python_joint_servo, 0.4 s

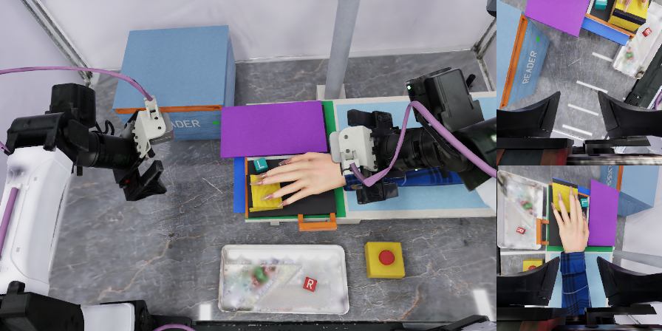R joints 22 82 85 -61 -36 -72, 286 -107 255, 17 71 -68, 93 12 36, 80. L joints 7 82 81 -73 37 67, 288 263 207, 27 -57 -77, -90 -43 0, 79. Camera -4 4 835, 43 11 -89, 6 -99 -10
right.servo_j([0.384, 1.431, 1.487, -1.065, -0.634, -1.263])
right.gripper.move(0.080)
left.servo_j([0.124, 1.439, 1.406, -1.274, 0.644, 1.169])
left.gripper.move(0.079)

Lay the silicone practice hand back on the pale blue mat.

right.servo_j([0.375, 1.433, 1.461, -1.094, -0.624, -1.264])
right.gripper.move(0.081)
left.gripper.move(0.080)
